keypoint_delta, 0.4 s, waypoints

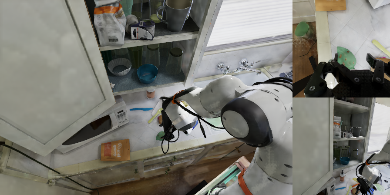R 96 965 401, -52 86 -2, -7 -3 100, 79. Camera 1046, 0 82 57, 100 0 0

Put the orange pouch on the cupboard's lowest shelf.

R441393439598533514524518482
